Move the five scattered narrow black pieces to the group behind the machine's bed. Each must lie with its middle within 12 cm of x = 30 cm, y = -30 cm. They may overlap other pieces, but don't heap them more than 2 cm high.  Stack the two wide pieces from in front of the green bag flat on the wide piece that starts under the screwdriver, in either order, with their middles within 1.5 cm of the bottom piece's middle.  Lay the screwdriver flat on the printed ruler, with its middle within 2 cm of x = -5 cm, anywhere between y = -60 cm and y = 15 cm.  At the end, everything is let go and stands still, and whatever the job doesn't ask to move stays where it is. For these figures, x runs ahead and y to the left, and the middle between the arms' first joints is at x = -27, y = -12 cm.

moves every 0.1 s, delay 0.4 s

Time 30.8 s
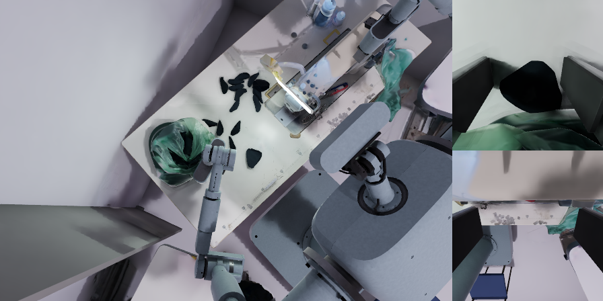C580 R607753376501600501573499568088e667731400 L485829292500600499452499412063e483775209

L500500500500500500491
L500500500500500500491
L499500500500500500491
L500500500500500500495
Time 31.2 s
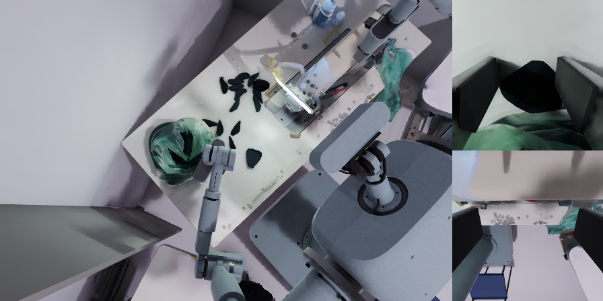C580 R607753376501600501573499568088e667731400 L485829293500600499452500412053e483775209

L500500500500500500495e505502500
L513491492500500500495
L526482484500500500506
L530474492499508499500
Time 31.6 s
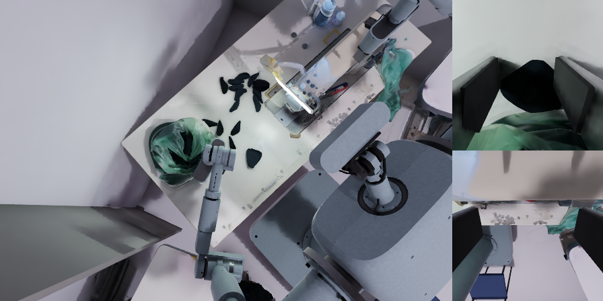C580 R607753376501600501573499568088e667731400 L485829293500600499452500412050e484775209

L529467501499516499500
L516478504500510500500
L504494503e508501505
Le508502501
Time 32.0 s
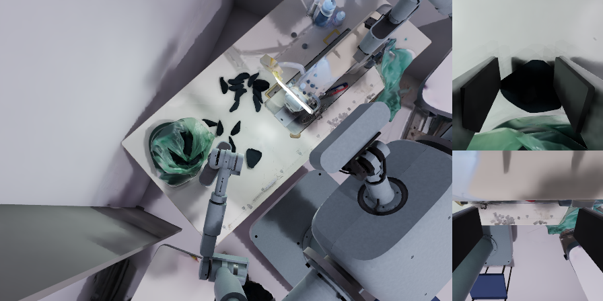C580 R607753376501600501573499568088e667731400 L492824289500600499450499413050e487776209

hold
hold
hold
L518505506500509500500e509501505
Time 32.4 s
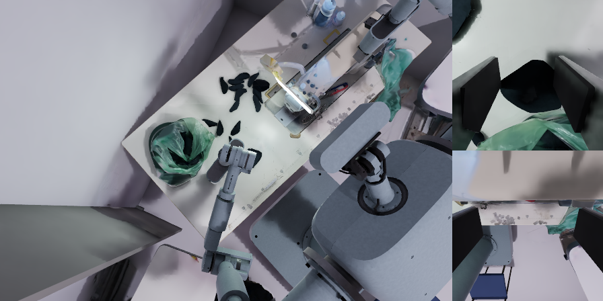C580 R607753376501600501573499568088e667731400 L498816290501600499441500420050e489775213

L559513517500528499500e527501517
L588515523501541500500e540500524
L573509518502533500500e534499519
L532502507501513500500e516499508
L508499502
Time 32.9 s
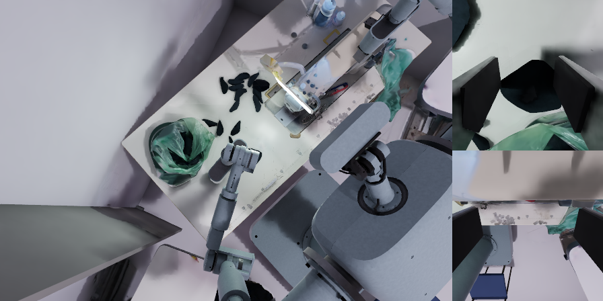C580 R607753376501600501573499568088e667731400 L504818292500600498431498428050e492775215

hold
hold
hold
L499506501
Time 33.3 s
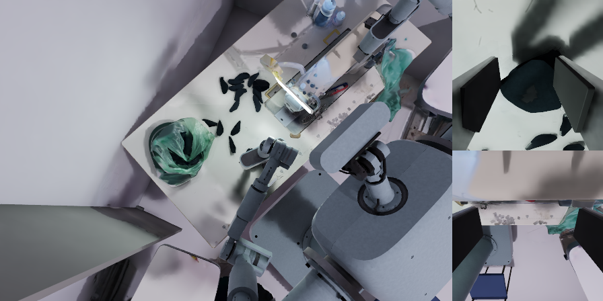C580 R607753376501600501573499568088e667731400 L529821299501600500409501458050e503776222

L500512501
L500511499
L500506499e514504495
L500504500e517504495
L501503499500500499514
L500501499500500500512
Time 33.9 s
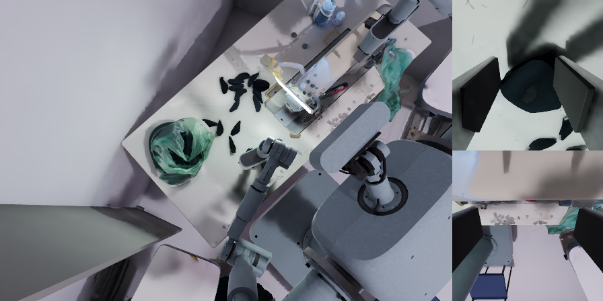C580 R607753376501600501573499568088e667731400 L528824299500600500410500457050e503776221

hold
hold
hold
hold
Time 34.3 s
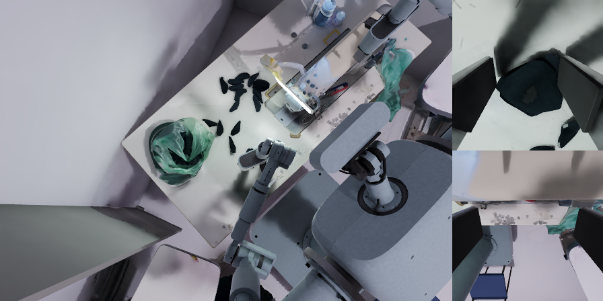C580 R607753376501600501573499568088e667731400 L527826298500600500410500457061e506777219

L501491500
L500482500
L490474508500500500495
L480469515500500501495
L485480512500500501491
L496494505500500500491
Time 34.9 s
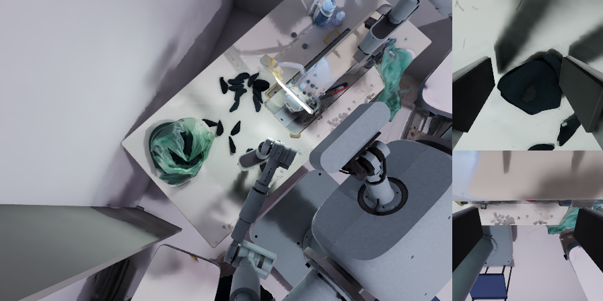C580 R607753376501600501573499568088e667731400 L527824297500600499410500457062e506777220

L500500501500500500491
L500500500500500500491
L500500500500500500491
L500500500500500500492
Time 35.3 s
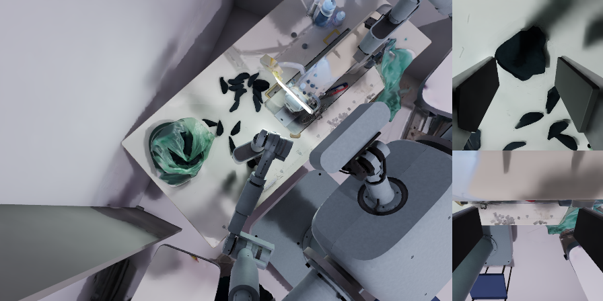C580 R607753376501600501573499568088e667731400 L522815302499600500410499457053e505774226

hold
hold
hold
hold
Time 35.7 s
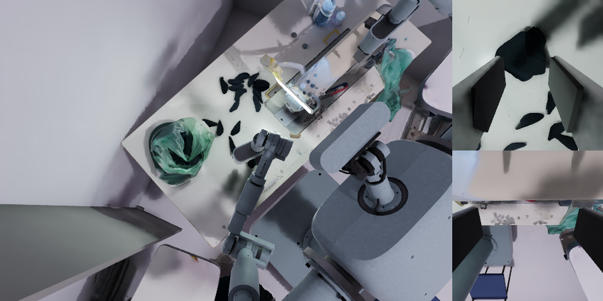C580 R607753376501600501573499568088e667731400 L522815302499600500410499457038e505774226

L490506508e493497503
L465519526e479491510
L445526537e469485515
L451519529500499500500e474487512
L477507512e488494505
L495500502
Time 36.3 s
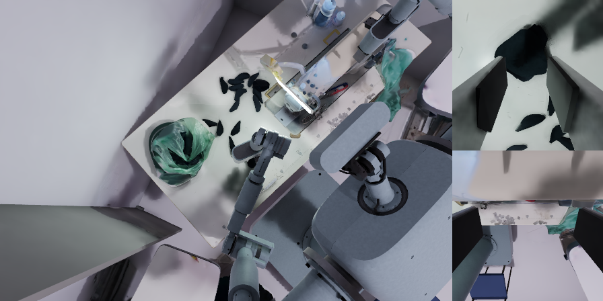C580 R607753376501600501573499568088e667731400 L520817304500600499409500458037e503773227

hold
hold
hold
L499504505
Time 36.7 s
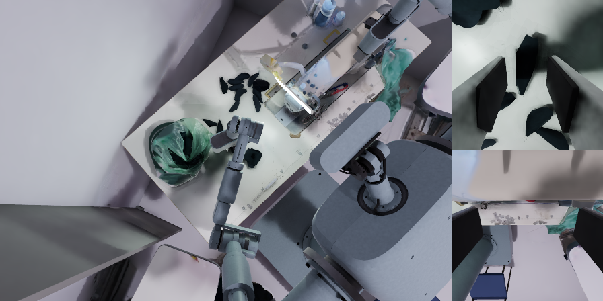C580 R607753376501600501573499568088e667731400 L504824313499600499410499457037e494769231

L498508509
L497510509
L498506505
L499504501
L499506500
L500505499500500500495
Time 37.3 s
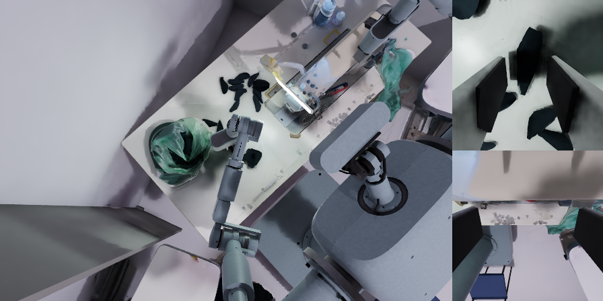C580 R607753376501600501573499568088e667731400 L504827315500600499410499457037e494768232

L500503500500500500495
L500501500500500500491
L500500500500500500491e505502499
L500500500500500500491e505502499
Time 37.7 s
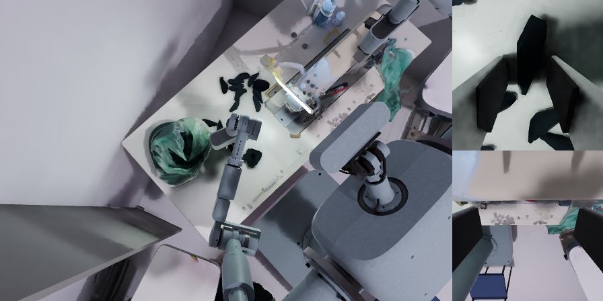C580 R607753376501600501573499568088e667731400 L503828316500600499410499457036e494768232

L500500500500500500491
L500500500500500500491
L500500500500500500491
L500500500500500500491
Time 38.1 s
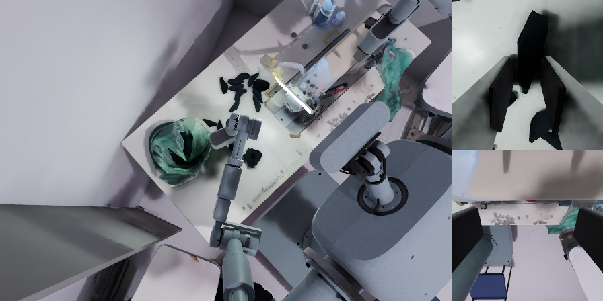C580 R607753376501600501573499568088e667731400 L503829317500600500410500457024e495768232

L499500500500500500492
L500500500500500500492
L500500500500500500495
L500500500500500500506
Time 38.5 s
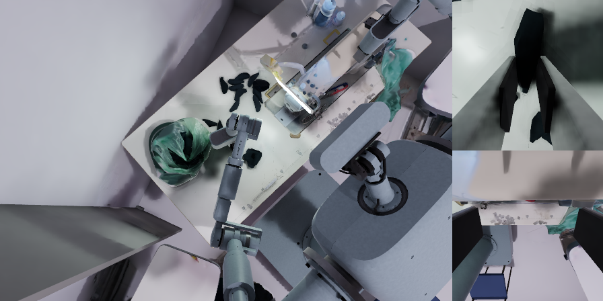C580 R607753376501600501573499568088e667731400 L503829317500600500410500457017e495768232

L500493500
L500486500
L502475513507496499500
L505466526514491499500
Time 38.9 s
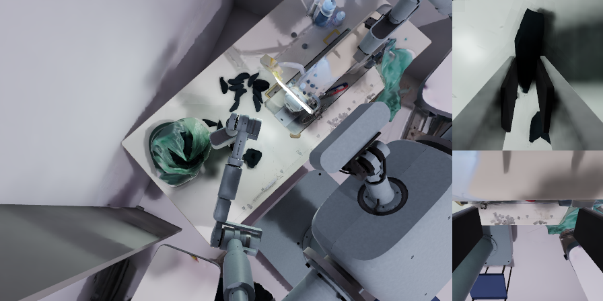C580 R607753376501600501573499568088e667731400 L503829317500600500410500457017e495768232

L504479517509494500500
L502496504
hold
hold
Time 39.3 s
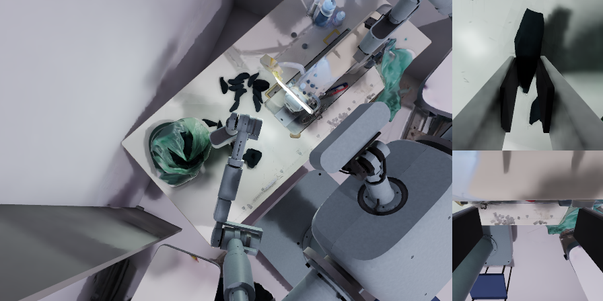C580 R607753376501600501573499568088e667731400 L503819322500600509413504451017e496768232

hold
L502500503501499500500e500500501
L504501510502494499500e501498504
L507503519502488498500e502494509
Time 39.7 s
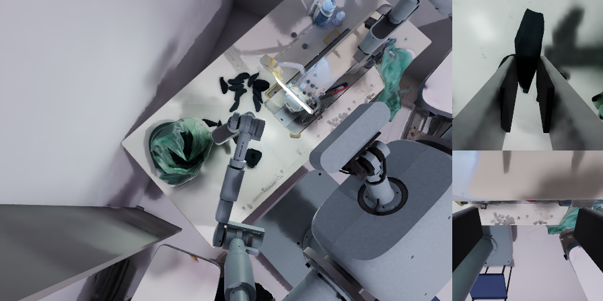C580 R607753376501600501573499568088e667731400 L505817323500599511414506450017e497768233

L510504527503484497500e502491514
L513503532505482496500e502490516
L514504535505480496500e503488517
L514504536504478495500e504486519
L513502533504479495500e504487518
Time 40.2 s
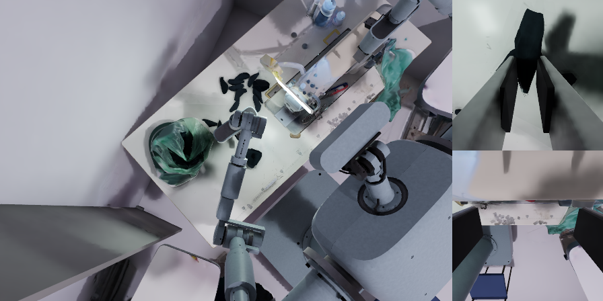C580 R607753376501600501573499568088e667731400 L506819329500599514421509439017e498767235

L512502531505481495500e504488516
L510501526504484496500e503489513
L507501519502488497500e503491511
L504500512502493498500e502494506
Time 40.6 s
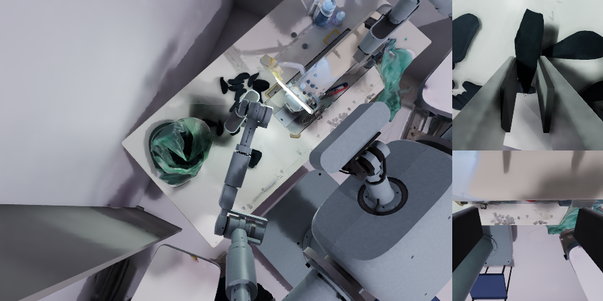C580 R607753376501600501573499568088e667731400 L512821344501598521446518418017e499762242

L502500505e500498502
hold
hold
hold
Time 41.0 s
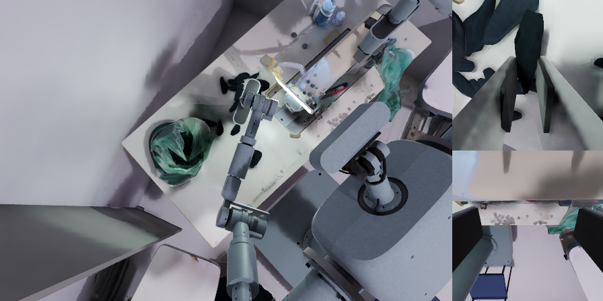C580 R607753376501600501573499568088e667731400 L516822354501596527466525410017e500758247

hold
L500506500
L500512500
L500511499
L500506499e508503499
L500504499e509502499
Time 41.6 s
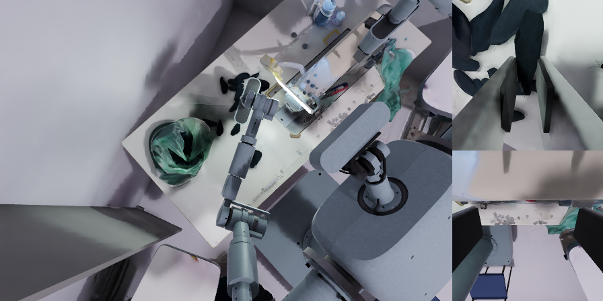C580 R607753376501600501573499568088e667731400 L516822355501596527467526409017e500758247

L502503500499500499514
L501501500499500500513
hold
hold
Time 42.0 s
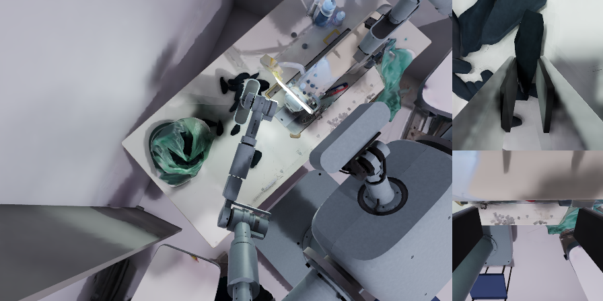C580 R607753376501600501573499568088e667731400 L516826355501596528467526409017e501758247

hold
hold
L500491500
L500482500
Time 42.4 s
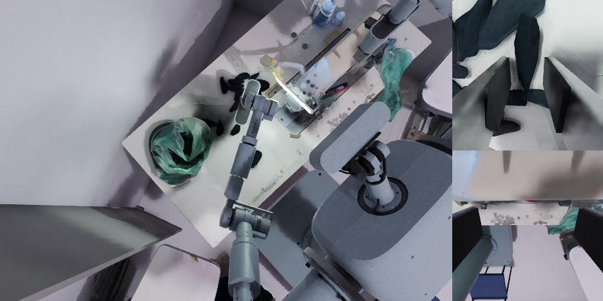C580 R607753376501600501573499568088e667731400 L517827354502596527467526409030e503759247

L495475486499492498512
L491470472497484496512
L495482483499491498500
L499497496
hold
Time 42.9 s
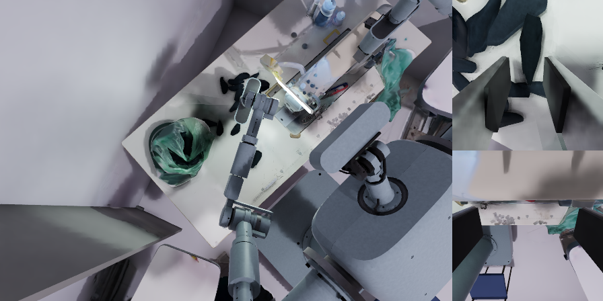C580 R607753376501600501573499568088e667731400 L516818353501596527472526408039e502759247

hold
hold
L500500500499499499500e500499501
L499501498499495499500e500499501
